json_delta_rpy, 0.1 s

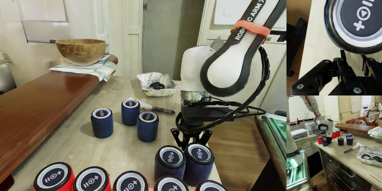R 386 211 34, -16 27 -95, 87 50 -1, 23. Camera 372 624 440, 38 -80 -45, -89 -45 4

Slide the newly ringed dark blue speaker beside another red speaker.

{"arm": {"position": {"x": -1.7, "y": 2.3, "z": 0.5}, "grip": 0.26}}
